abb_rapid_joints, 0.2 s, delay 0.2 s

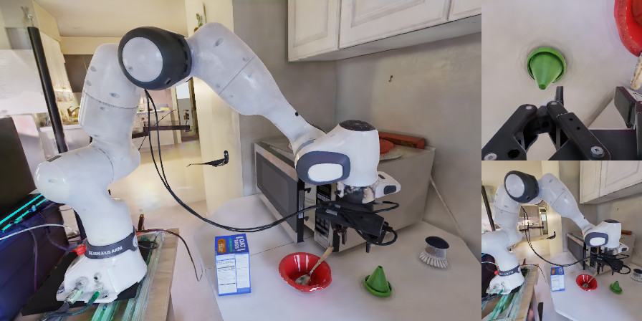R joints -26 29 14 -110 5 147 -57, 657 -120 138, 18 14 -97, -65 76 -1, 57. Camera 279 -616 551, 14 95 -28, 99 -16 -5
MoveAbsJ [-26.1,29.2,14.3,-109.7,5.3,147.0,-56.7], vmax, fine, tool0;
g_MoveTo 56.8;

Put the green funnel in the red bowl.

MoveAbsJ [-25.0,43.4,13.0,-87.2,0.0,134.6,-63.6], vmax, fine, tool0;
g_MoveTo 55.8;
